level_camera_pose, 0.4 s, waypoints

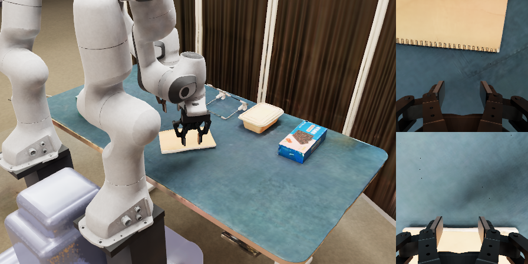R -22 734 1105, -1 100 5, -98 0 -21, 45. L -107 722 1332, 3 100 -8, -96 0 -27, 45. Camera 807, 0 53 85, 100 0 0
R495683526499600505402500479045 L473680583503600492404500473045

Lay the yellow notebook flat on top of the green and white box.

R495683526498600505402500479045 L481683580501600494403499477045
